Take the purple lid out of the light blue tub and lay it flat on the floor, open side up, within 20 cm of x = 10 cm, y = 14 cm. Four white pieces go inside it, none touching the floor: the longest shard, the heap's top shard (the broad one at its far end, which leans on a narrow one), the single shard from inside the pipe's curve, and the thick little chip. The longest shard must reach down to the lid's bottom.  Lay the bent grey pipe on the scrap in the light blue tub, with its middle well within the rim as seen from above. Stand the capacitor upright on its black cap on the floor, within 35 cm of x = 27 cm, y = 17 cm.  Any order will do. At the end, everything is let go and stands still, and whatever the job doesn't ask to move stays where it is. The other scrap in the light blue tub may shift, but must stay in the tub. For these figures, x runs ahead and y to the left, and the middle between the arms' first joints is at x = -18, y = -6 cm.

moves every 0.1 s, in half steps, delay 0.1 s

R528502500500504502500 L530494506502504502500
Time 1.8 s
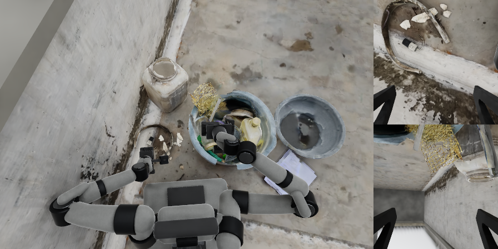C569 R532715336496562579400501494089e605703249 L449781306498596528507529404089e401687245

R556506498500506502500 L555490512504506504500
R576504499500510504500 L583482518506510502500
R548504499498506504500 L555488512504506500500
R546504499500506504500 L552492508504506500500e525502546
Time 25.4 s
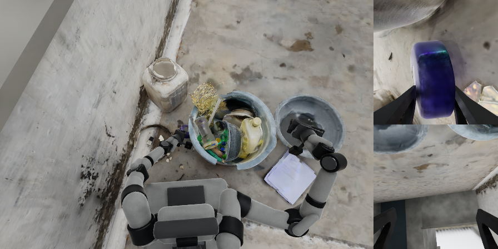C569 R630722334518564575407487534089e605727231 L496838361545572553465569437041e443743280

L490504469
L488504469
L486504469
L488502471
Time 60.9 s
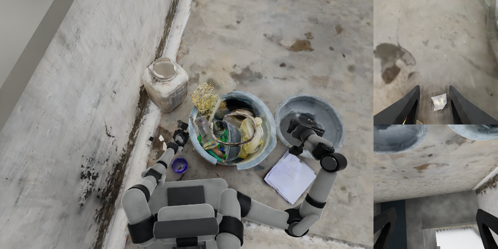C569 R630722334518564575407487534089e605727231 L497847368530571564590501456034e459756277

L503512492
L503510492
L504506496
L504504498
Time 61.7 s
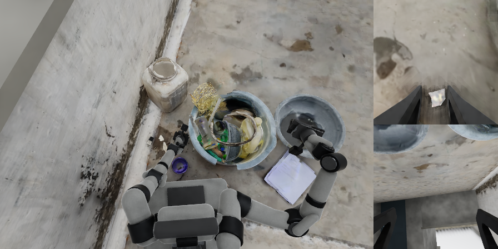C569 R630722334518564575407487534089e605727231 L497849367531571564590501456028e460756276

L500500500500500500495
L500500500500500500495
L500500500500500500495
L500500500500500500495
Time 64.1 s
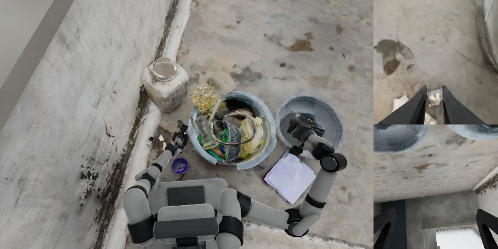C569 R630722334518564575407487534089e605727231 L497842363532571563589500454018e448757271

L435454447495510514500
L421486455493510518500
L431500449491512515500
L462498465495510508500e462496473
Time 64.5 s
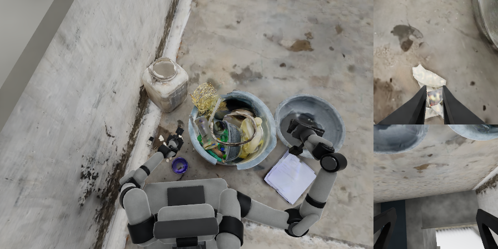C569 R630722334518564575407487534089e605727231 L486835352530577557585505448018e431754266

L468494466495512510500e466496474
L467492452493516514500
L462496441491518515500
L476498436489520519500
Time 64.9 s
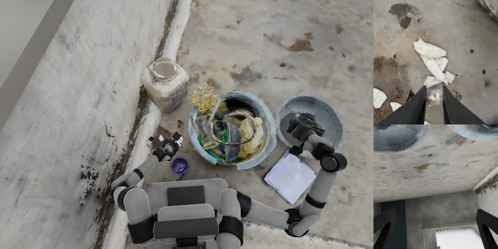C569 R630722334518564575407487534089e605727231 L480835343528582550580509440018e424751262

L500488436487524521500
L515486459491518513500
L528486472495514512500e506508496
L534492466493516516500e516518499
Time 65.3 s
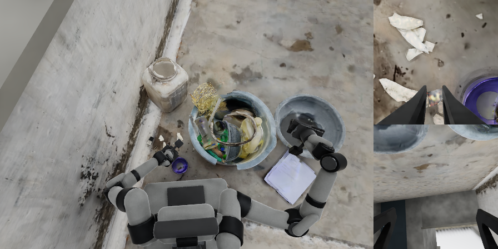C569 R630722334518564575407487534089e605727231 L479834330523589538569513429018e420747261

L553490460491516511500
L538492479496510504500
L521498481500508502500
L507504480500508506500
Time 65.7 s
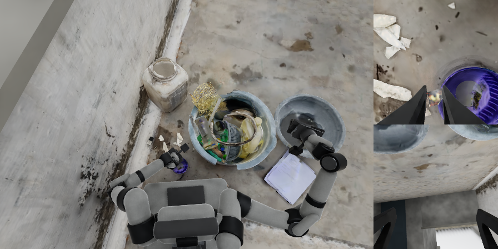C569 R630722334518564575407487534089e605727231 L485834323519593531562513423018e422749261

L508506474498508506500e505518482
L507504480500506504500e505522480
L511504483498504500500
L505506484498504502500
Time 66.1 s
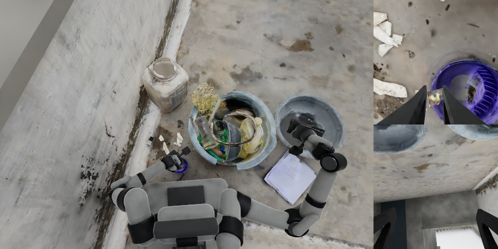C569 R630722334518564575407487534089e605727231 L486835319517594530558516420018e423751259

L505504488
L505502488498504502500e505516486
L505502490e505518484
L507504486498502500500
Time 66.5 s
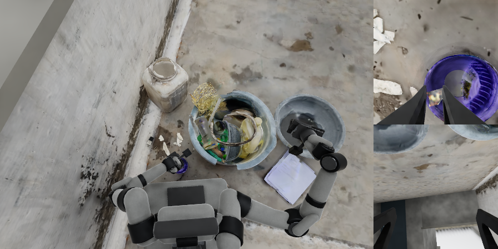C569 R630722334518564575407487534089e605727231 L486836316515595529556516418018e423753258

L504500494
L504496502
L504498502
L502498502
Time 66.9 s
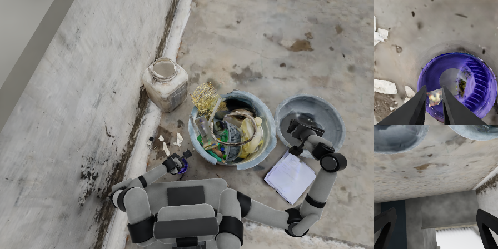C569 R630722334518564575407487534089e605727231 L486836315515595528555515418018e423754257

L502498504
L502498502
hold
hold
hold
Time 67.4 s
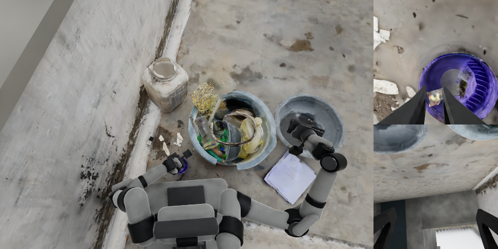C569 R630722334518564575407487534089e605727231 L487836315515595528555516418018e423754257

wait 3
L502516500
L502530498
L502532496
L504526496
L506522498
